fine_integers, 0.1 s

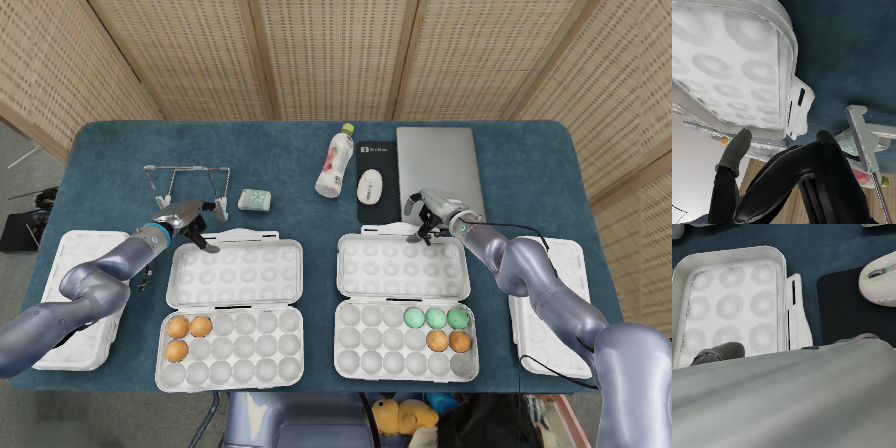R 532 -202 67, -18 62 -76, 96 -5 -27, 67, tips 3 82 133, -3 140 149, -17 76 98, -26 86 79, -42 85 69. L 508 250 60, -13 -75 -64, 96 7 -28, 69, tips 17 81 133, 34 141 148, 33 79 88, 40 87 67, 56 85 58. Camera 225 -19 858, 36 -1 -93, 0 -100 1
53165,-20220,6722,-18692,-16190,-3814,6724,303,8155,13296,-254,13984,14904,-1664,7564,9844,-2639,8607,7941,-4164,8483,6870,50766,25008,6041,15993,19514,-10223,6871,1732,8137,13286,3426,14110,14832,3309,7866,8845,3989,8721,6728,5642,8517,5817

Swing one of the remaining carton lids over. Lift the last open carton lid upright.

53448,-19359,6407,-18504,-16227,-3993,6494,303,8152,13298,-254,13986,14904,-1664,7564,9844,-2639,8607,7941,-4163,8483,6867,51346,24379,5940,15991,19258,-10324,6640,1733,8135,13287,3425,14112,14832,3309,7866,8845,3989,8721,6728,5641,8517,5816
